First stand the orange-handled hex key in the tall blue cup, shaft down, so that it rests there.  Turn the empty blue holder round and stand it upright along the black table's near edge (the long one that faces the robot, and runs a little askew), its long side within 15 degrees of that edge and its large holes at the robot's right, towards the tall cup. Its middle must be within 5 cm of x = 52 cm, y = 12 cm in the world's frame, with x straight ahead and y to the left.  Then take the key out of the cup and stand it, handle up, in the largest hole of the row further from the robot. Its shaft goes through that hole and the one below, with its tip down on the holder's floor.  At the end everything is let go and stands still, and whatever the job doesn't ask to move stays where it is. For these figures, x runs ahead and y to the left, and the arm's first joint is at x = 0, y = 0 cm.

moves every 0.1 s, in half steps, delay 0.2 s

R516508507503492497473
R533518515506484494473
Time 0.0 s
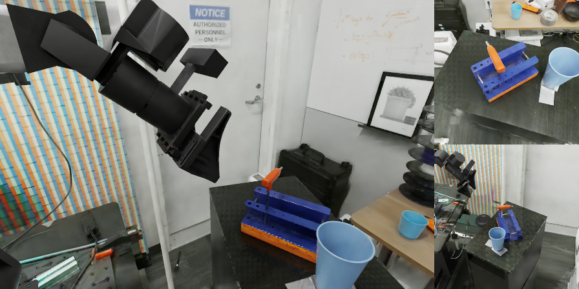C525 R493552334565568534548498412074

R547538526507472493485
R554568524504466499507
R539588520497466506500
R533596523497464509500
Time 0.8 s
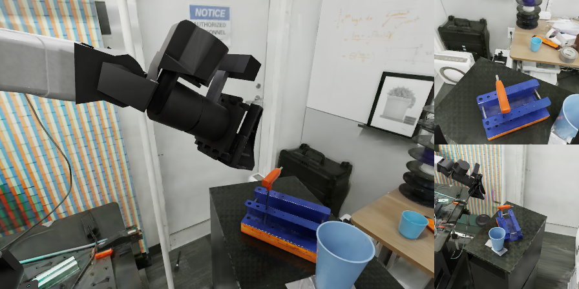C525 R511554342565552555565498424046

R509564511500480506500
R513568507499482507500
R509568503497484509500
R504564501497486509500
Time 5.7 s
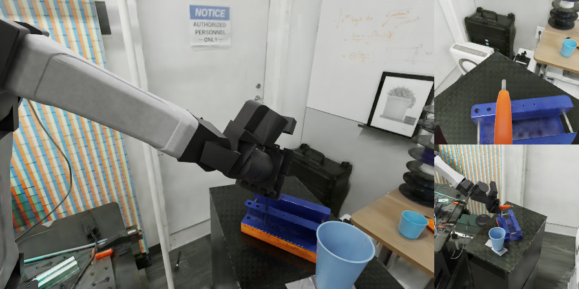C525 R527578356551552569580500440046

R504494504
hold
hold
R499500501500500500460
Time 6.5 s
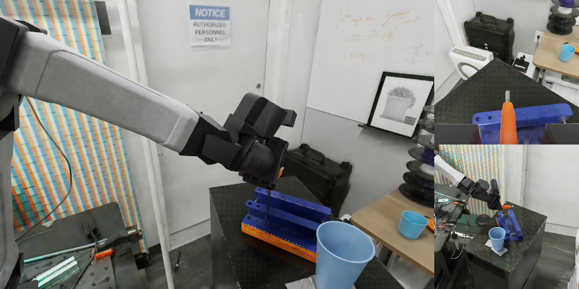C525 R528576358552550569580499440016

R503500497500500500486
R503478497
R503458500
R504420501
R507390504
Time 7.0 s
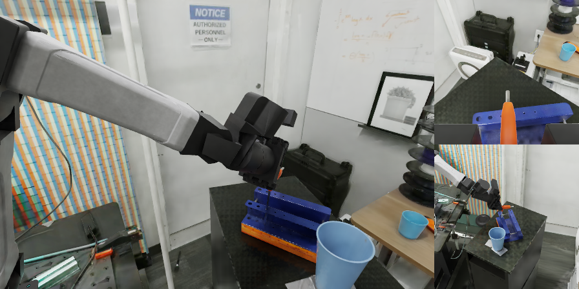C525 R528576357552551568580500440016

R509366505503500491490
R509352508505500489490
R510346504507500487490
R510348501507502487490
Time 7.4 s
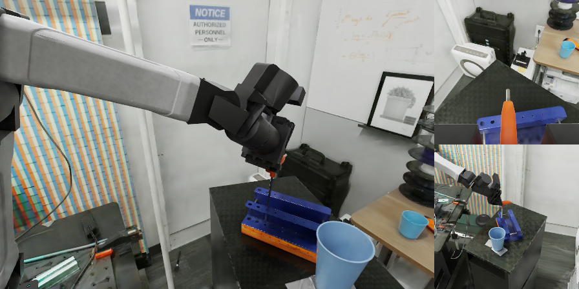C525 R528564357550555567579502439016

R522370474505516486490
R537404447505532489490
R540456424504542496490
R546480406503548497490
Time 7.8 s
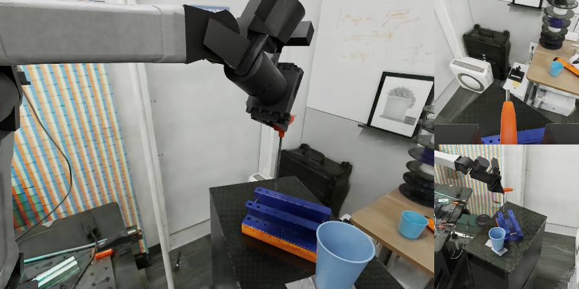C525 R531541358556549567578498437016

R537484419504542496490
R531488419504542496490
R525494416504542499490
R515494423504536499490
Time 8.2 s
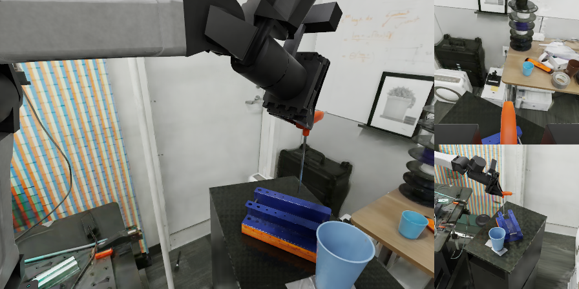C525 R540538348570546554563497422016

R520488419504538496490
R515486423504538496490
R514484425504536496490
R503486442503526497490
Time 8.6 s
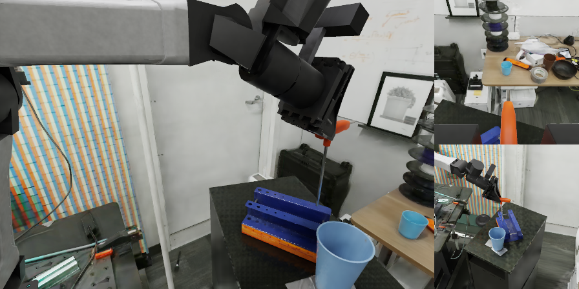C525 R546539338579545542548497412016

R500490448503524497490
R501490453503520497490
R499492455503520497490
R499492455503518497490
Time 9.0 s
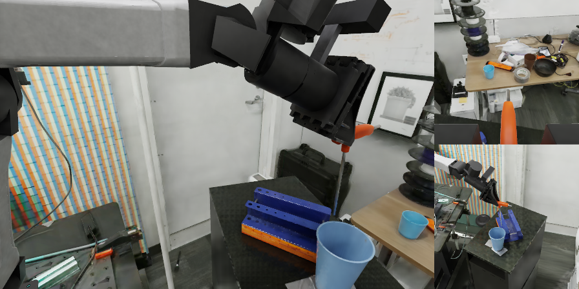C525 R549538332585543531535498407016

R498494459501516499490
R496496463503514500490
R497496466503514500490
R498496468501512499490
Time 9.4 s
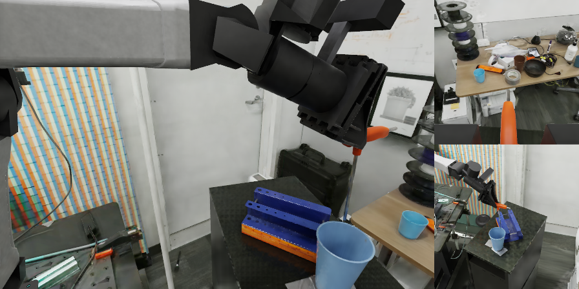C525 R551538328587542525528498404016

R499496469501512499490
R495498473501508499490
R494500477500506500490
R493500482
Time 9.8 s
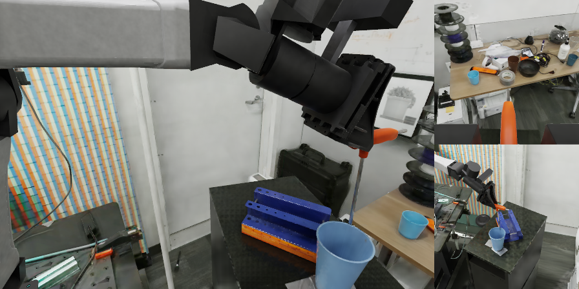C525 R552537325589541521523498403015

R491502483
R491502483
R491502483
R491502486
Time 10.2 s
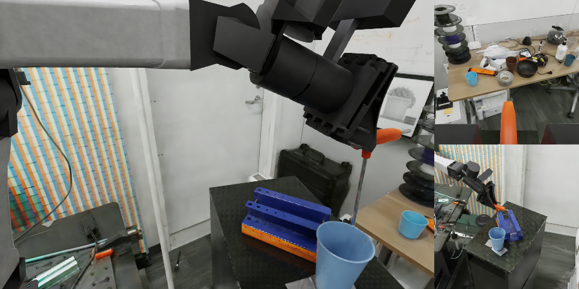C525 R553537325589541520522498403015

R491496492
R491488497
R492486500
R494488500
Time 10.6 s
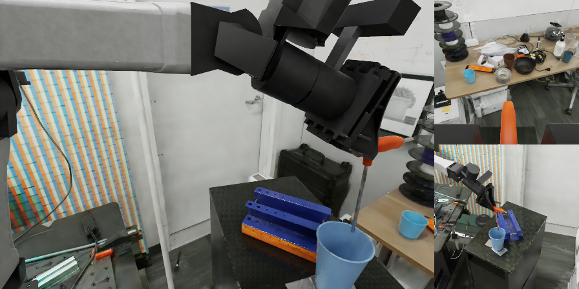C525 R552539323589542518521498402015

R497494500
hold
R501504501
R501504501
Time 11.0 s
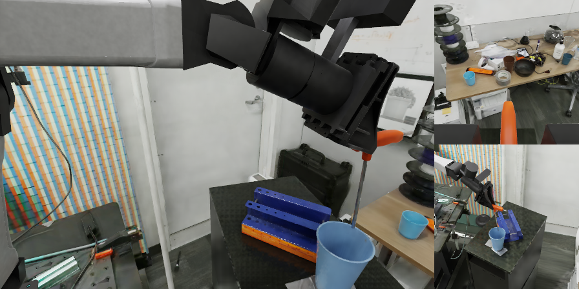C525 R551537323589541518521498402015

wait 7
R506522503499500507490
R513542504499500513490
R520570505496500521490
R530590509495500526490
R531582508495500523490
R533574509496500521490
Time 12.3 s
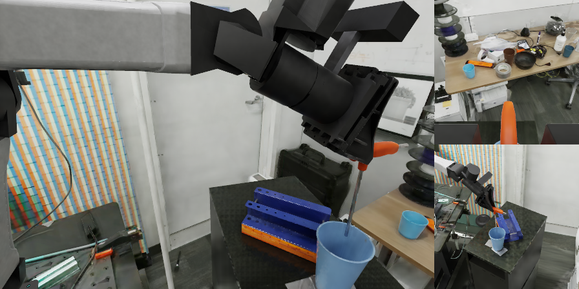C525 R551543323586548518521498402015

R534564511498500520490
R534544511497500514490
R533554509497500517490
R533560509496500518490
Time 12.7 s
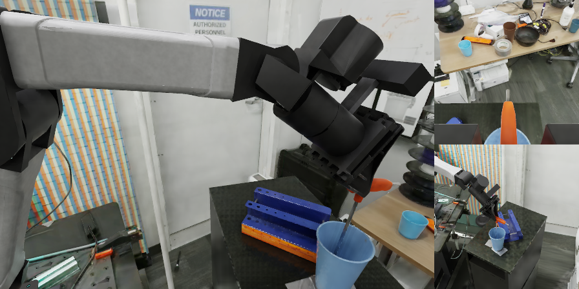C525 R554557323578560516521498402015

R530548509497500514490
R527548509497500514490
R526540508496500513490
R528536508497500511490
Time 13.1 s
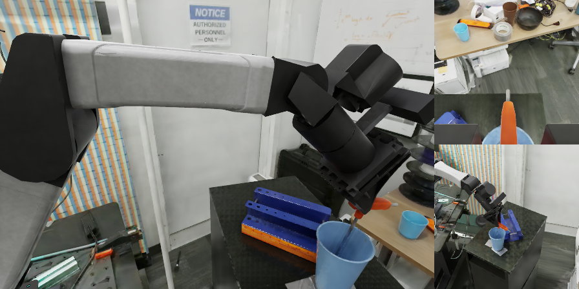C525 R557566324571569514521499402015

R523530508499500507490
R521528507499500507490
R519526507499500507490
R520526508497498506490
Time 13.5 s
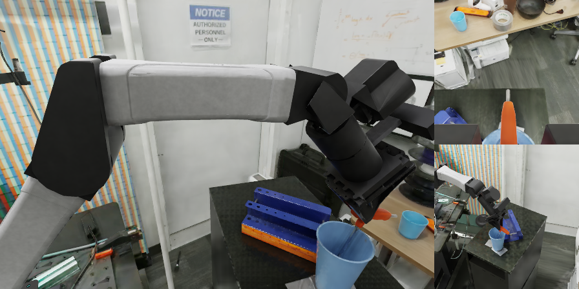C525 R559570324566574513521499402015

R517528505497498506490
R516530507499498507490
R516530507499498507490
R516526507497500506490
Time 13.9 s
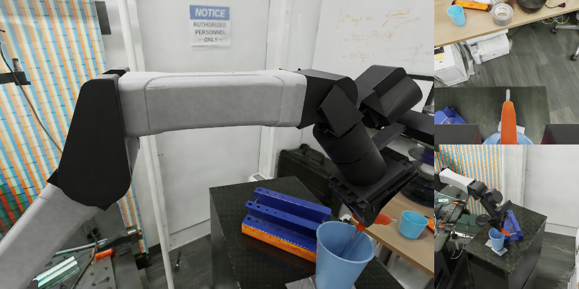C525 R560573325564576513521499402015

R513520504
R510516504
R509512505
R509512505
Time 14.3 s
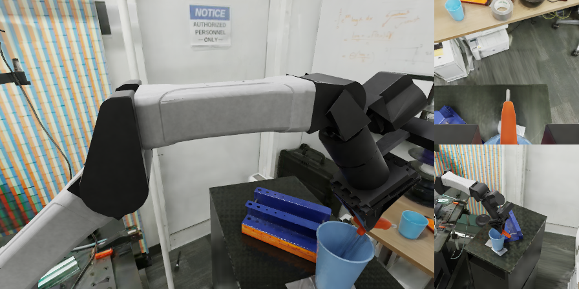C525 R561575325561578512521499402015

R509512505
R506514503
R501512501
R501506501
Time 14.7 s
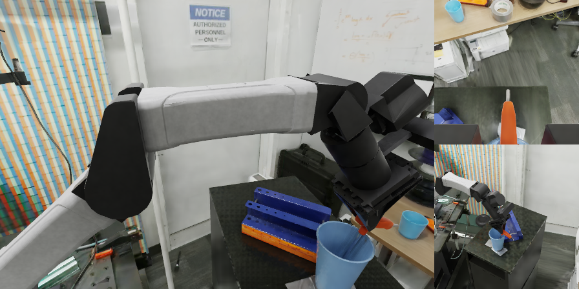C525 R562575325562578512521499402015

hold
hold
hold
hold
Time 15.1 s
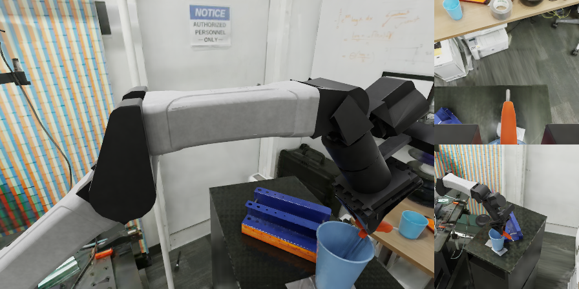C525 R562576325561578512521498402015

R500500500501500501529
R499500501501500501529
R500500503500498500526
R499504501
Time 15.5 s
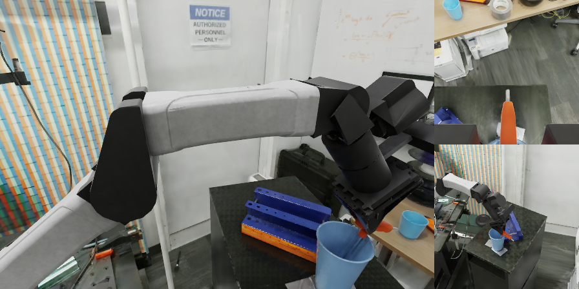C525 R562576325561578512521498402028

R499504501
R499504501
R499504501
hold
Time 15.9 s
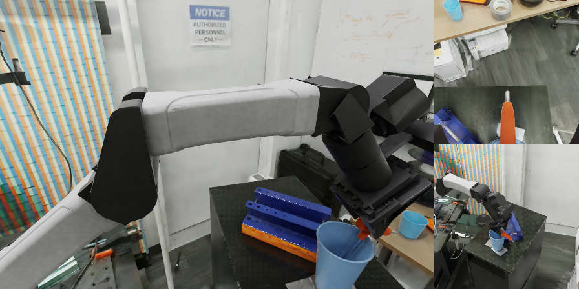C525 R563576325561578512521498402044

R482486496
R466470492
R433440494500504497500
R415392499501508490500
R417380520502520477500
R429398548502532469500
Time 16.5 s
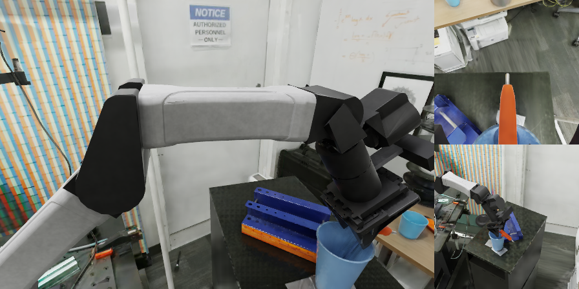C525 R556579323556582510521498402044

R440442551500532477500
R440488551500538486500
R447508543498546484500
R457498525498542484500
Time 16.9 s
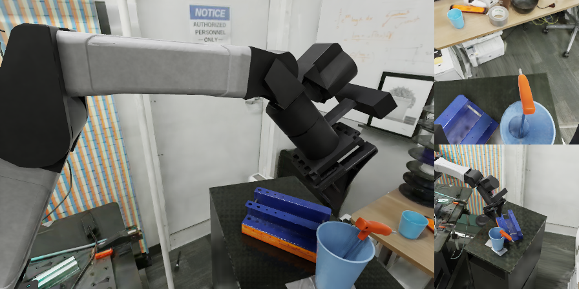C525 R546566333568573505512496401044

R458490529501544479500
R460484533502546472500
R460484528502542474500
R460502530502540477500
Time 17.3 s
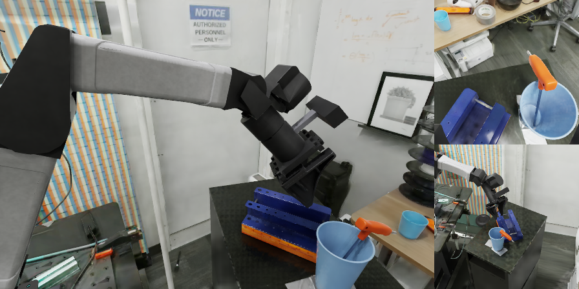C525 R540573341571570492495493400044

R462514528502542474500
R464522526502542474500
R471518516501534482500
R479528510501530484500
